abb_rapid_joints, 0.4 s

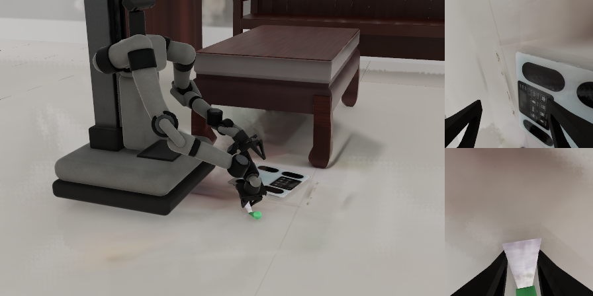R joints -17 6 -25 -57 -55 -29 -77, 415 -23 27, -28 34 -90, 78 63 -1, 29. L joints 18 52 -28 -135 -71 27 -40, 413 130 143, 67 -15 -73, -70 21 -69, 65. Camera 890 -1667 875, -31 89 -34, 94 33 0
T_ROB_R: MoveAbsJ [-16.9,5.8,-24.5,-56.8,-54.9,-28.6,-76.9], vmax, fine, tool0;
T_ROB_R: g_MoveTo 28.9;
T_ROB_L: MoveAbsJ [18.4,51.8,-27.6,-134.8,-70.5,26.9,-40.1], vmax, fine, tool0;
T_ROB_L: g_MoveTo 64.7;

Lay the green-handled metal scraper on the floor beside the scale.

T_ROB_R: MoveAbsJ [-10.9,15.6,-28.7,-81.2,-43.3,-3.4,-80.9], vmax, fine, tool0;
T_ROB_R: g_MoveTo 0.0;
T_ROB_L: MoveAbsJ [17.4,52.3,-28.9,-134.5,-70.2,27.7,-39.1], vmax, fine, tool0;
T_ROB_L: g_MoveTo 65.5;
